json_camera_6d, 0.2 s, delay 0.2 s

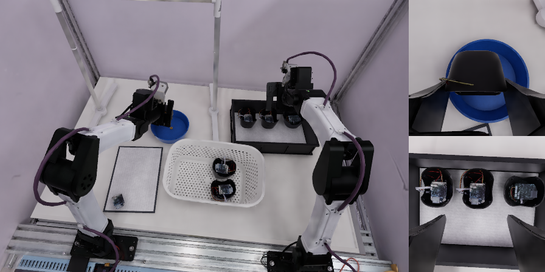R 284 -115 946, -4 -20 98, 100 0 4, 78. L -164 -87 972, 24 -37 90, 95 27 -15, 68. Camera 874, 3 -56 -83
{"right": {"position": [0.284, -0.115, 0.946], "rotation": [0.005, -0.980, -0.199, 0.999, -0.003, 0.039], "gripper": 0.078}, "left": {"position": [-0.164, -0.087, 0.972], "rotation": [0.184, -0.891, -0.415, 0.953, 0.266, -0.148], "gripper": 0.068}}

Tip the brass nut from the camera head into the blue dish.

{"right": {"position": [0.284, -0.115, 0.946], "rotation": [0.005, -0.980, -0.198, 0.999, -0.003, 0.039], "gripper": 0.077}, "left": {"position": [-0.150, -0.120, 0.974], "rotation": [0.049, -0.620, -0.783, 0.953, 0.264, -0.150], "gripper": 0.055}}
